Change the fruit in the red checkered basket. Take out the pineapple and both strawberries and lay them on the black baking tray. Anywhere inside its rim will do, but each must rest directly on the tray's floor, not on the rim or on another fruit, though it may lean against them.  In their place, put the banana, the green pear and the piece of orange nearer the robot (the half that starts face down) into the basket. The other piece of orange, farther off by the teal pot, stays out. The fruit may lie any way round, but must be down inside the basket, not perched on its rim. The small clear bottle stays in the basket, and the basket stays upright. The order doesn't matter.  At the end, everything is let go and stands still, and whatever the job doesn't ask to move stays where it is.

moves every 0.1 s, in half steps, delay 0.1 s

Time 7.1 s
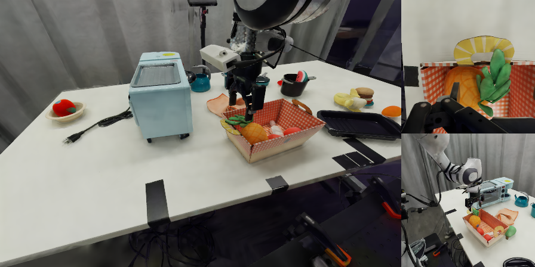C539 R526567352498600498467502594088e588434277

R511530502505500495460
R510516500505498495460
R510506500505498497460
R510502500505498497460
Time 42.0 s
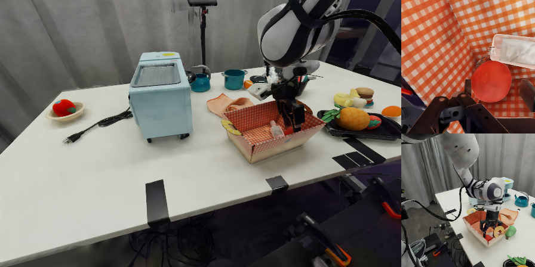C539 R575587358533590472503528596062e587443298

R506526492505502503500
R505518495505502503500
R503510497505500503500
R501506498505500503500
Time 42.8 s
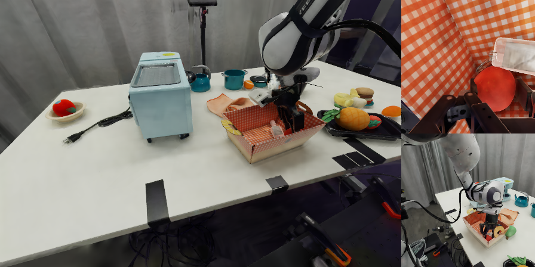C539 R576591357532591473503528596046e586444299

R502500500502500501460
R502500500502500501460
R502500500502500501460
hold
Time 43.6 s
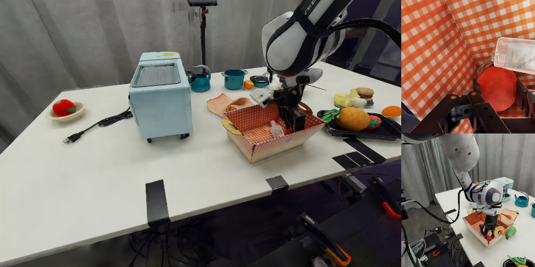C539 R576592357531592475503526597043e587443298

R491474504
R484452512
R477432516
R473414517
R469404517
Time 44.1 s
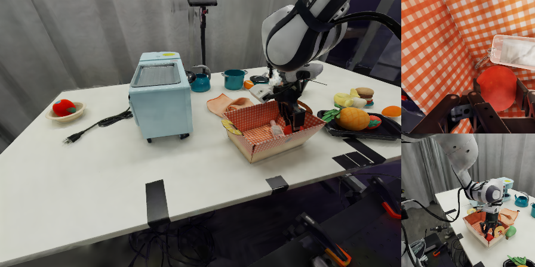C539 R575587359531592477502524597043e588442296

R470394513494502499490
R469388507492502500490
R471394500492502502490
R472404496493500504490
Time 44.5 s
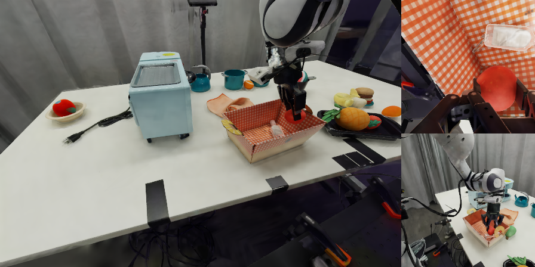C539 R573574362533592477503523597043e589439291

R475432491491500504490
R477458489491498504490
R476478487491498504490
R476486487489498505490
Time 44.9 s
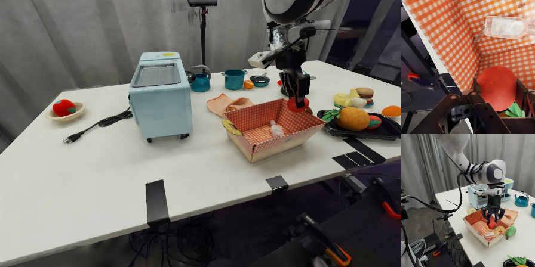C539 R573565363533592478504522598043e591436286

R476488487489500505490
R477488489491500504490
R480490494493500504490
R487494499
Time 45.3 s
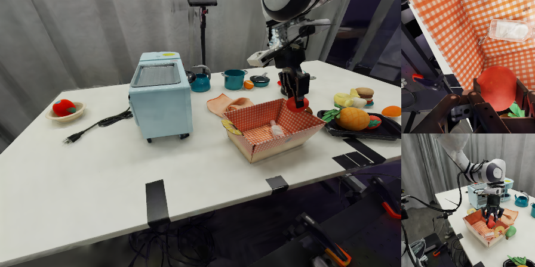C539 R571564361532592476503525597043e590436286

R496498501
hold
R503504503
R502504501
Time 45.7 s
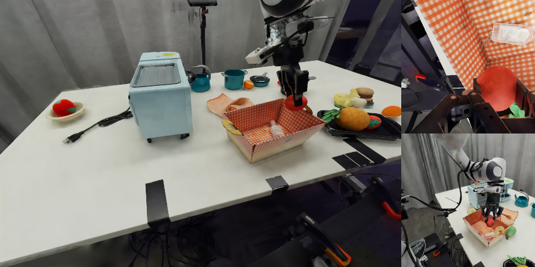C539 R570563361531591474503526596043e590436286

R500504502
hold
hold
hold
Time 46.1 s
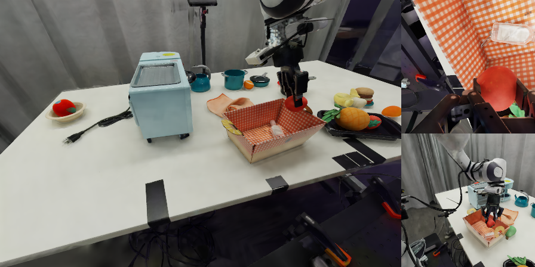C539 R570564361531591474503527596043e590437287

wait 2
R497484503500498500490
R494468508
R505442511499488506490
R517424512498480511490
R543422507495470515490
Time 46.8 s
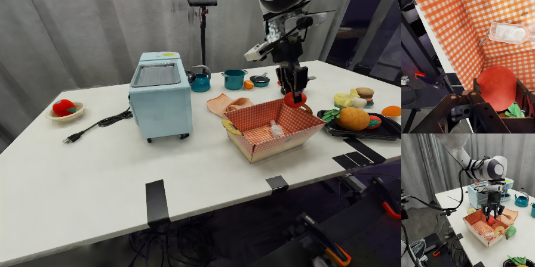C539 R569560363531591474500527596043e590436286

R566426499496462519490
R583442493495458522490
R592460483495454522490
R595478476497452521490
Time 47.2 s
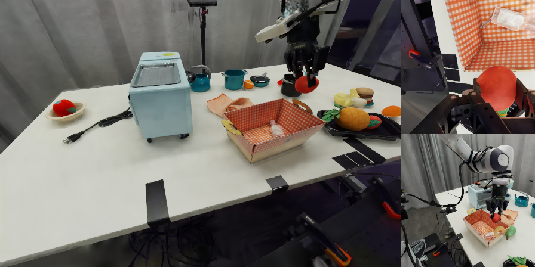C539 R578550366528593477479529593043e594434280

R593492476499452521490
R590504479501450522490
R590512481501450522490
R590518481503448522490
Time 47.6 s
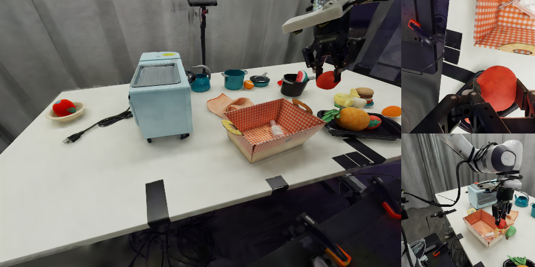C539 R591548365523595479454530584043e599431274

R590522481503448520490
R588526482505448519490
R589528484506448519490
R587530484506448517490
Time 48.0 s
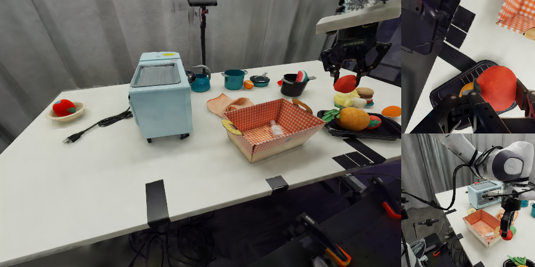C539 R605551364517597483432525569043e602430270

R587532484506448517490
R585532484508448517490
R585532486508448517490
R583532487510448516490
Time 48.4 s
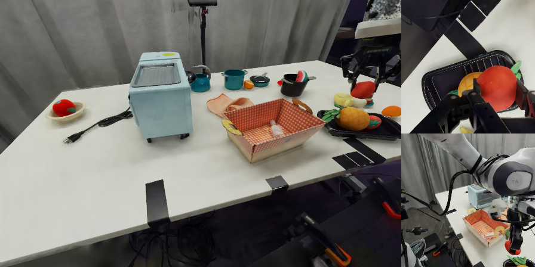C539 R619556363513598487414517549043e605430269

R583532487509448514490
R582532489509448514490
R582534489509448514490
R583536493509448512490
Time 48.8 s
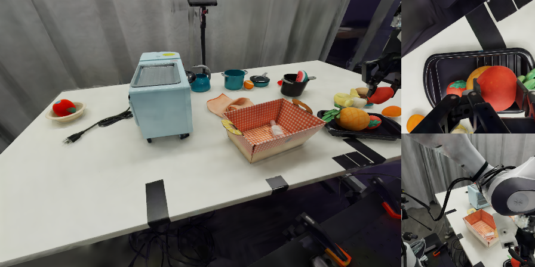C539 R632560362507599492404509525043e608430269

R585536495509448512490
R583542495511450510490
R583546497510452508490
R572562500510460506490
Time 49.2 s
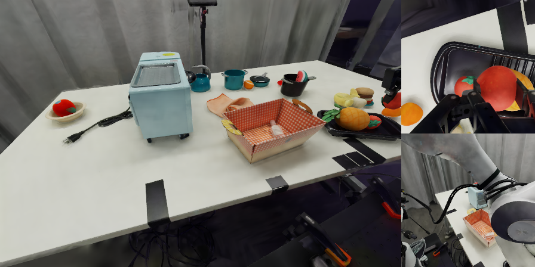C539 R645565361501600496400501500043e610431272

R560574501509466504490
R540586505506478501490
R526586506503486497490
R516574507503492495490
